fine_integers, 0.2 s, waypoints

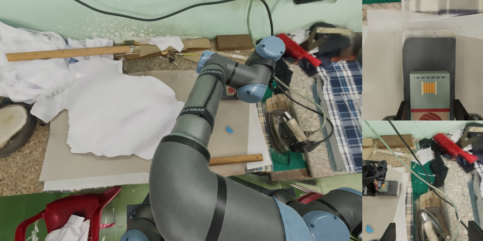R 370 -378 420, 48 -2 -87, -3 -100 0, 88. L 565 -161 52, 0 -4 -100, -100 5 0, 62. Camera 291 159 748, 20 -6 -98, -9 -100 4
37028,-37814,41970,30313,-521,7829,8759,56503,-16054,5233,21492,-22502,401,6160

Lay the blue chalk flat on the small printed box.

37029,-37814,41973,30313,-522,7830,8760,54911,-15804,8306,20818,-23134,360,6162
